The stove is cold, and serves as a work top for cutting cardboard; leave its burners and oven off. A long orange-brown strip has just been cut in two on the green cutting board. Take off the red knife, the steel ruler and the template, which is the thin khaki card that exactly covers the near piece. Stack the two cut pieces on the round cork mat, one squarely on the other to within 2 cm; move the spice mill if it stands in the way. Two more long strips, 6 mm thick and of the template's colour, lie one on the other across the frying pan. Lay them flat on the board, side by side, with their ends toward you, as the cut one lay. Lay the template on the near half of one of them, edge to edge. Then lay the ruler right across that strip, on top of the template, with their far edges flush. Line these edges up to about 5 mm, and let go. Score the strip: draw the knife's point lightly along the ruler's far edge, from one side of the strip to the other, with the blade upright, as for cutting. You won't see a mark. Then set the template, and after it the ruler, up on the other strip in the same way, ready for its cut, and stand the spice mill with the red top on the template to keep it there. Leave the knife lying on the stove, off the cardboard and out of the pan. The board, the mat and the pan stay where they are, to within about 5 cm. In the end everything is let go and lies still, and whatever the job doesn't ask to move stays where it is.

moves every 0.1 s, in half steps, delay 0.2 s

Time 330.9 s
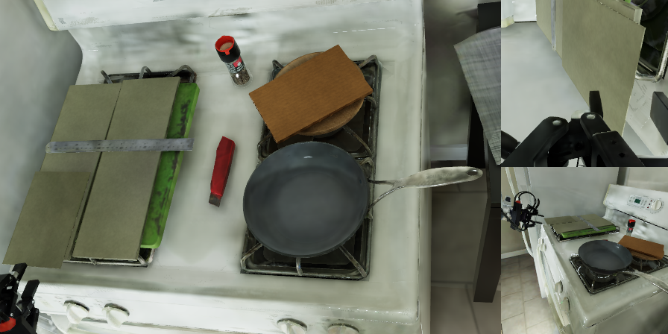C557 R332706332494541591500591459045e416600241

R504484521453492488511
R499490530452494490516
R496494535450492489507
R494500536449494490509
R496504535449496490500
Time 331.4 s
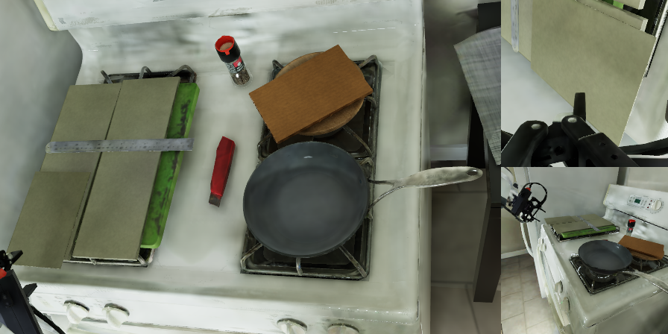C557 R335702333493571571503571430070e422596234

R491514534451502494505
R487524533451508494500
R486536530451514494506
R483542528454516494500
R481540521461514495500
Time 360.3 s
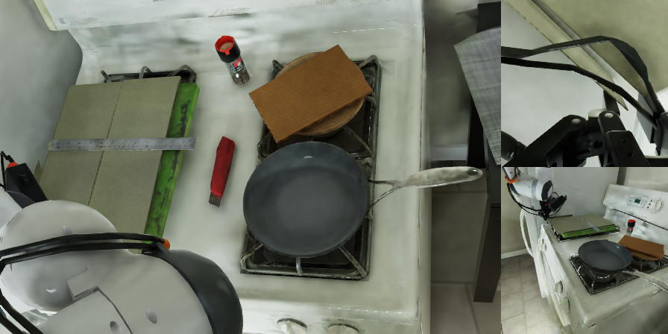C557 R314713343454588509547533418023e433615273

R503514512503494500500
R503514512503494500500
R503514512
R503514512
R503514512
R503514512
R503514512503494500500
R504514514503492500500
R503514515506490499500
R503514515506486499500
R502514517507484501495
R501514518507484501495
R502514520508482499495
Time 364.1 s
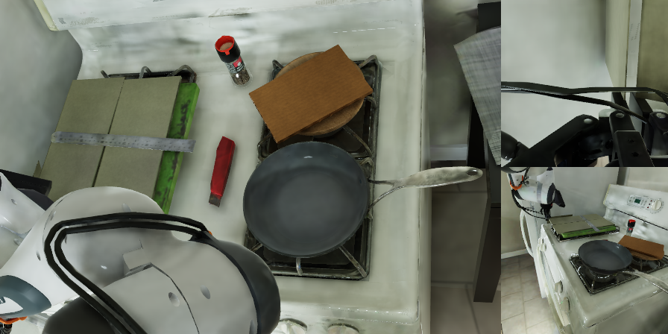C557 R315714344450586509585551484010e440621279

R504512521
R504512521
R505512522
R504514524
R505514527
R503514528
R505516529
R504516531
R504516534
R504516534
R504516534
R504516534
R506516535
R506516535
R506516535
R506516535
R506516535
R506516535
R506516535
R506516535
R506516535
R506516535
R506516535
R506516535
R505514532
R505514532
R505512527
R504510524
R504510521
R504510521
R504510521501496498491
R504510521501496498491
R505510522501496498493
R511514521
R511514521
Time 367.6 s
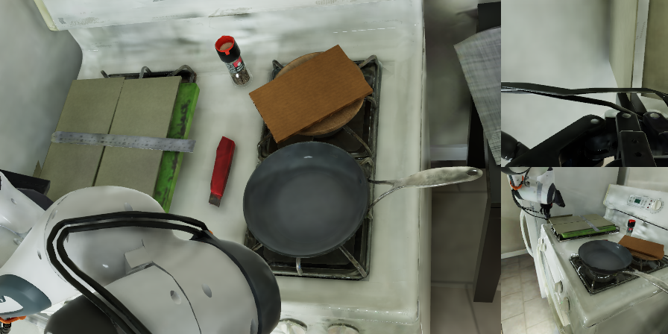C557 R314714344450586509584551484003e441621279

R510514523
R510514523
R508514522
R508514522
R508514522
R508514522
R508514522
R508514522
R510514523
R508514522
R508514522
R508514522
R508514522
R508514522
R508514522
R508514522
R508514522
R508514522
R510512520
R508510519
R508506516
R507502513
R505498509
R505492507
R509486505
R511480506
R514474508
R514470514
R515464517
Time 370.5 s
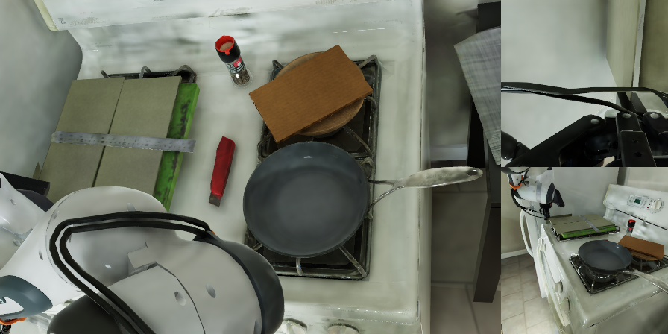C557 R315713342450586508585551484003e442621279

R516462518
R521454519
R524448521
R529440521
R532434520
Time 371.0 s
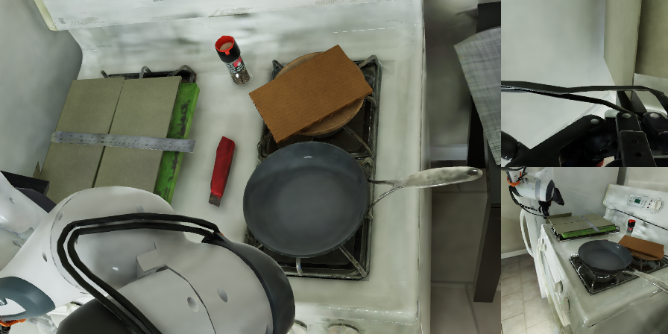C557 R318710340450586507585551484003e445619277

R534430519
R534430519
R534428519
R534428519
R532424520
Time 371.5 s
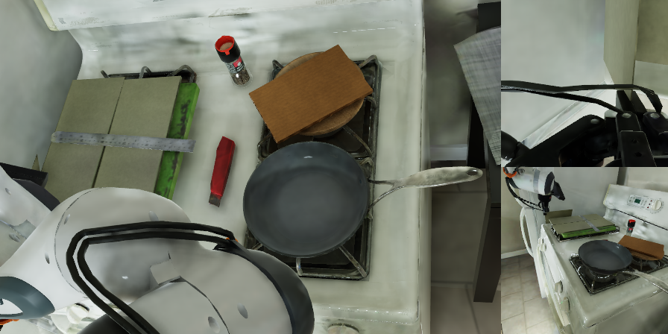C557 R323701339450586507585550484003e450616272

R528420522
R520414523
R517412524505500504498
R510418526505500507498
R505426527505500507498
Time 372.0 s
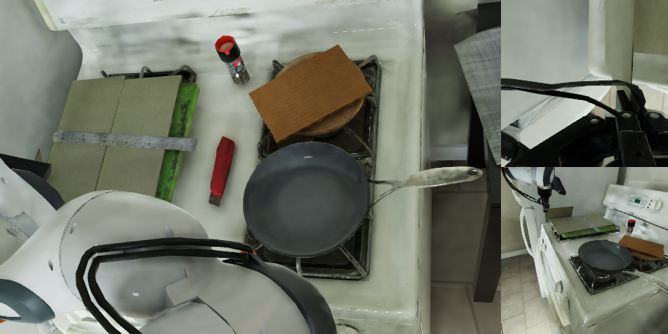C557 R331695338453588506587547484003e455612267

R498436529505500507498
R492444529505500507498
R488448531507500508498
R487448533507500508498
R487448533507500508498
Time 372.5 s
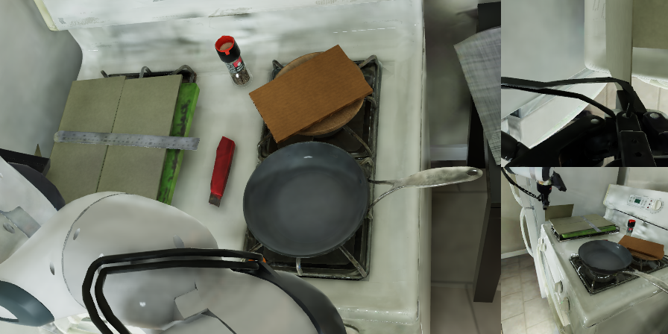C557 R333692337454588506587547484003e457611265

R487448533507500508498
R486452530505500507498
R487462523503500505498
R492478514
R493492505
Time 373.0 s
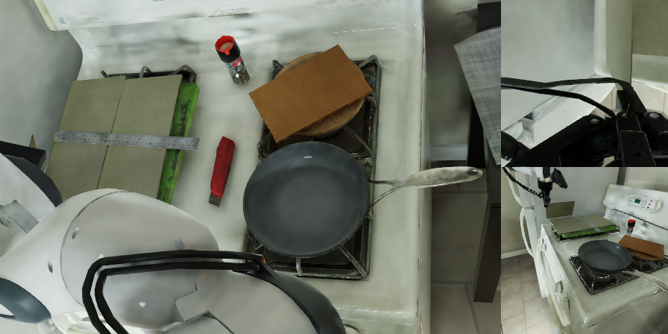C557 R332686340452587509586549484003e457611265

R496502499
R495504496
R497504498
R498504499
R499504502
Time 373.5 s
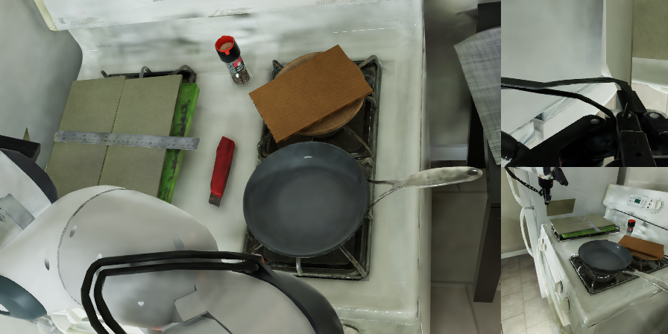C557 R331685341451587509586549485003e457611265

R500504503
R500504503
hold
hold
hold
hold
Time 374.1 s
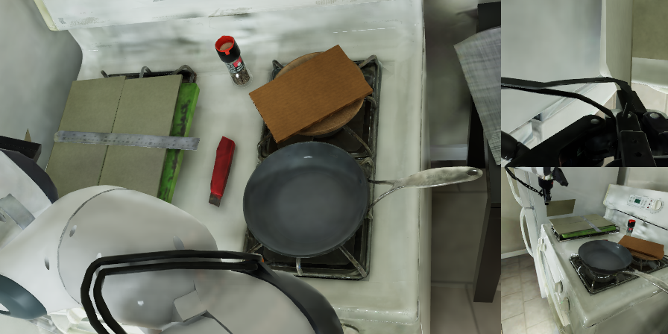C557 R331685341452587509586549485003e457611265

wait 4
R504500498500500503498
R508500496501498506498
R517502491501498511498
R527502485502498517498
R536502477503498522498
R541502471503498525498
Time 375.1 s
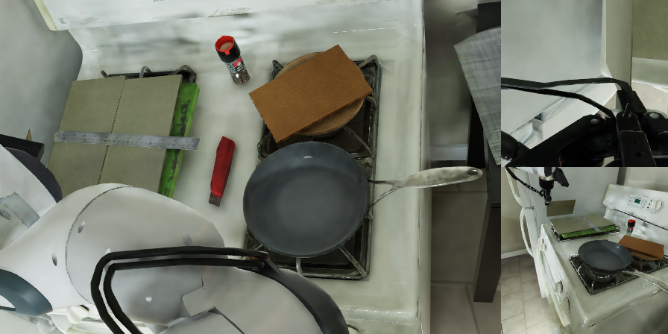C557 R333686341449586508584551484003e460612265

R542500467505496527498
R538500464503496528498
R534502466505496532498
R530506468507496533498
R528510471509496537498
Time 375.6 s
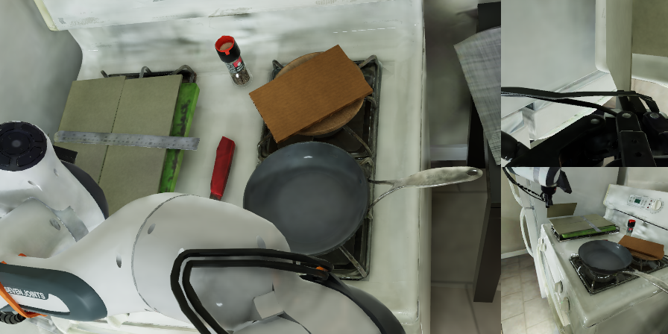C557 R340688339438578507577562484003e472617264

R525514474509496540498
R520516478509498540498
R516516480507498539498
R510508480510498533498
R506502482508498529498
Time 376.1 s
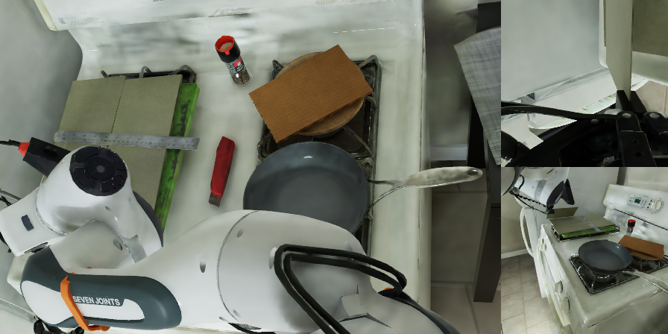C557 R346693337424565509563576485003e485628265

R505498484509498525498
R507498485510498523498
R507496485510500520498
R508496486509500517498
R508494486508500516498
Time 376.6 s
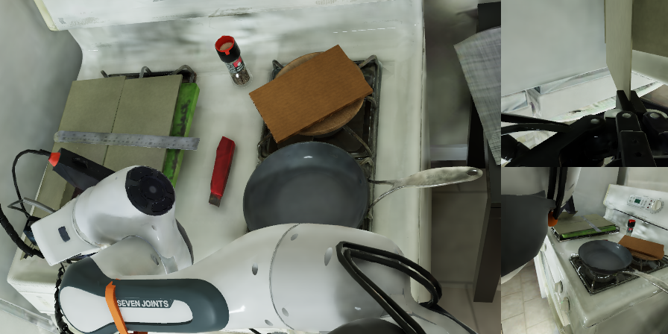C557 R347697336416553509552584487003e492639267

R507492488507500513498
R504488488508500509498
R504486488508500506498
R503486490506502505498
R503486490508502503498
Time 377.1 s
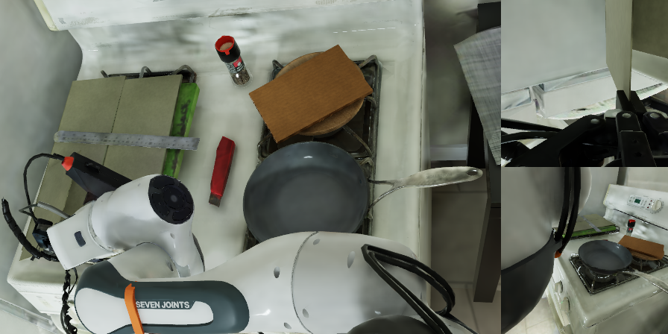C557 R347698336413549508548587487003e495644267

R505488491506502502498
R505490494
R502492497
R501492498
R498494499
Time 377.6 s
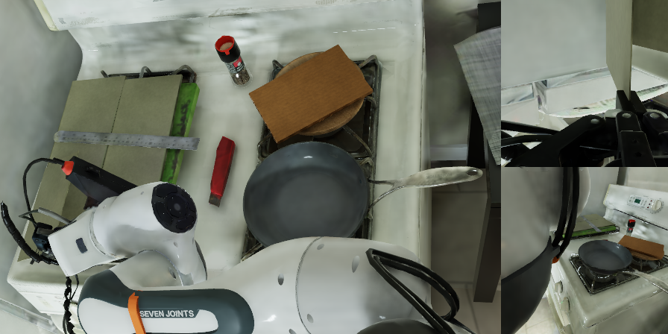C557 R348697335413548510547588490003e496645266

R497496500
hold
hold
hold
hold
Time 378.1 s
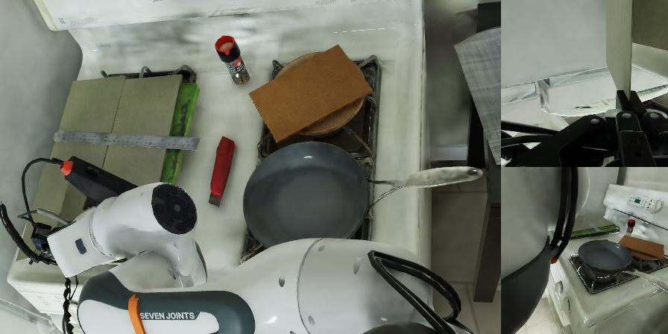C557 R348696334413547511547588490003e496645266

R499502502
R498504503
R495510503
R491514505
R489518507501498498498
R488524509
R491526511
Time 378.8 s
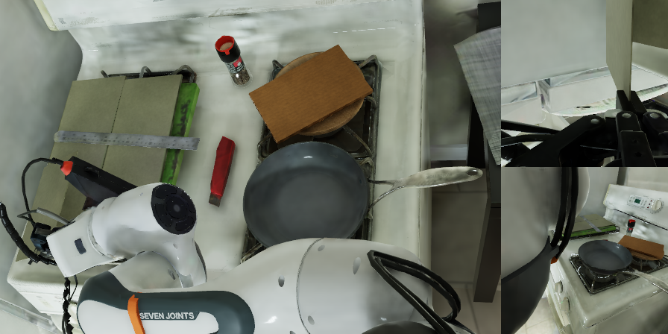C557 R347696334413548510547588490003e496645266

R493524512
R496520512
R496518512
R497514510
R497514510
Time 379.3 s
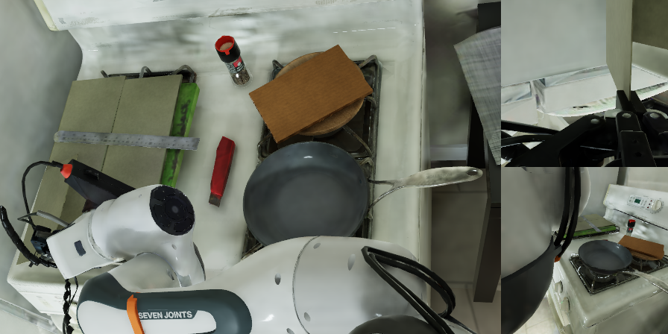C557 R346698334413548510547588489003e495645267

R497512510
R497512510
R497510510
R497506508
R499504504
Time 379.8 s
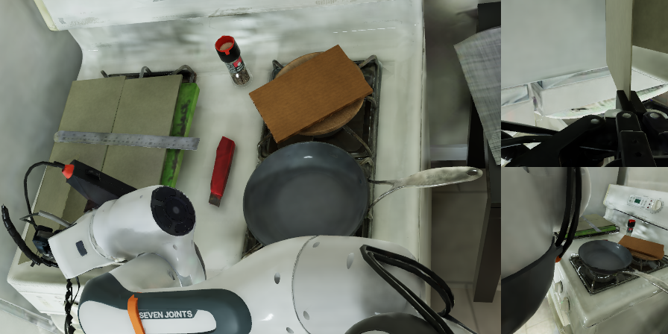C557 R346699335413548510547588489003e495645268

hold
R503504500
R503504500
hold
hold
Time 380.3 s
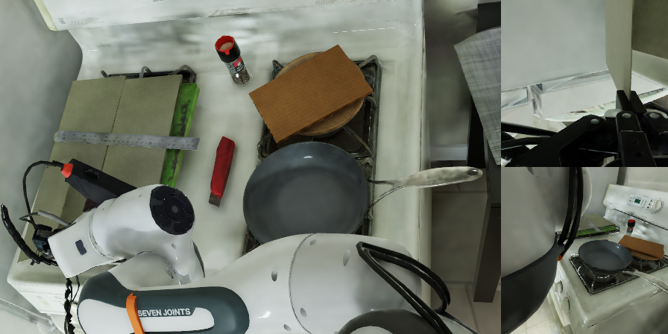C557 R346699335413548510547588491003e494646269

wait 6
R502504497500500500498
R504504498500500503498
R507508498501500508498
R508512496501500511498
R509514495502500517498
R511516493502500520498
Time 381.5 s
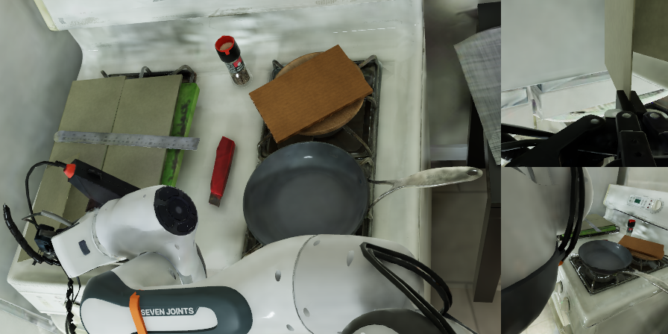C557 R346700336412546511545589491003e495649269

R508512493500500516498
R508512493499500517498
R508512493500500516498
R506510492499500514498
R506510492500500513498
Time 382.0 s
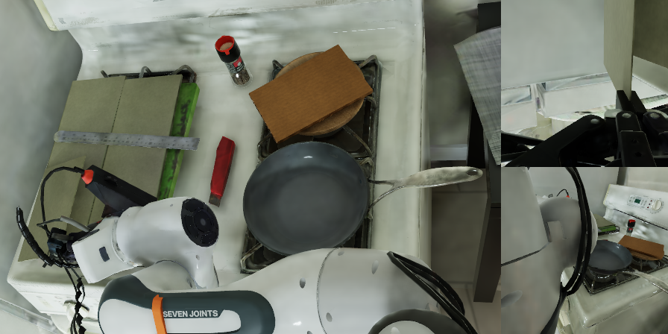C557 R347703336408537511536593493003e499659269

R503506492498500509498
R503502492
R503500492
R503498492
R502498491
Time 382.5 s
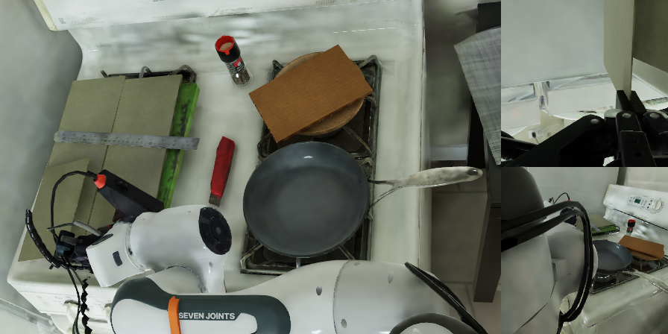C557 R348704336406532511531595493003e501666268

R502498491
R502498491
R502498494
R501498496
hold
hold
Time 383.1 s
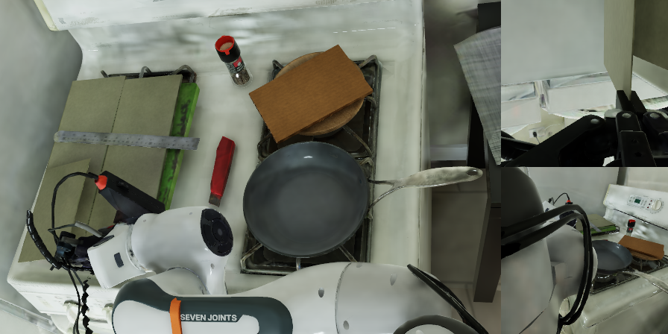C557 R348704335406532511531595493003e501666268

hold
hold
hold
R497500500
hold
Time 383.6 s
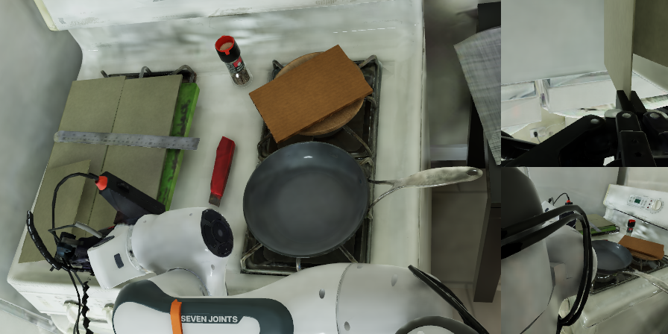C557 R348704335406532511531595492003e501666268

R496500502
R494500501
R494500501
R494500501
R494500501
R494500501501498498514
R496500502501498498505
R498500503
R501498508503500500495
R503498510
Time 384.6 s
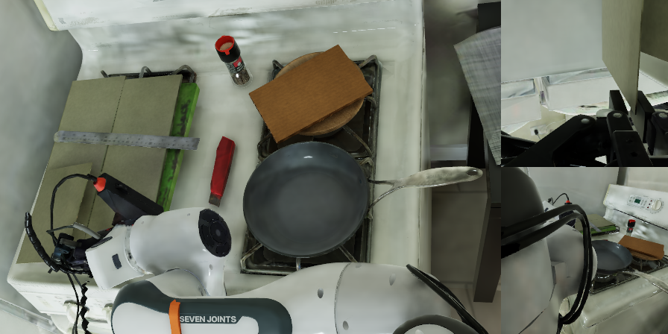C557 R347704334406532510531595491007e501666268

R504496508
R502496504
R502496501
hold
hold
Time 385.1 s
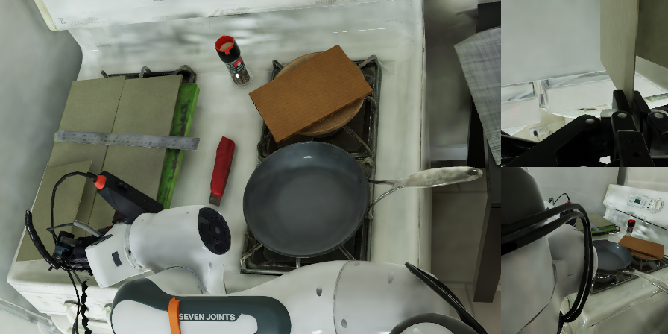C557 R347705335406532510531595492008e501666269

hold
hold
hold
hold
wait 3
R501502498
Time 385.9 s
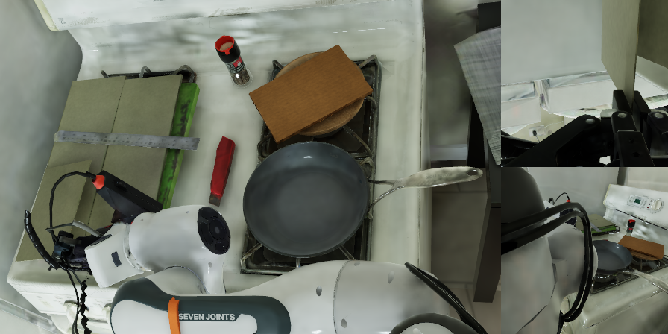C557 R347704335406533510532594493009e500665269

R503504500501500498500
R504512498500500497500
R506518499499500494500
R507524498499500492506
R508530499499502489506
R507536501498502486507
R506538499497502485500
R501538498495502483506
R498536499495502483500
R496532499493502487500e482468514
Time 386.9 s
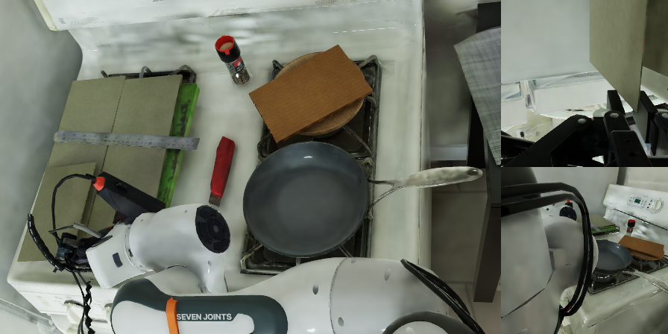C557 R349708335408538510538592494019e499661269

R497530500494504488500e482474514
R498530503495504491500
R499528504493504492500
R498526506494504495500
R498520506495504496500
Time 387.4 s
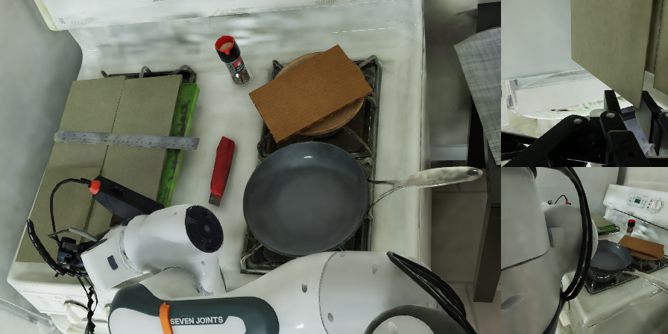C557 R349711334410543510543590494021e498658270

R498516506495502496500
R496514505
R496514505
R496512505
R498512503
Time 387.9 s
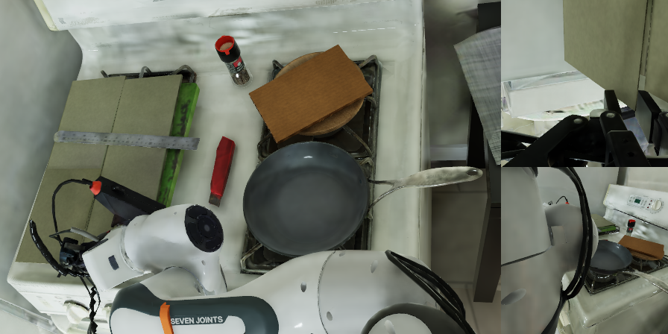C557 R349712335411544510544590493021e498658270

R498508503
R499504502
hold
hold
hold
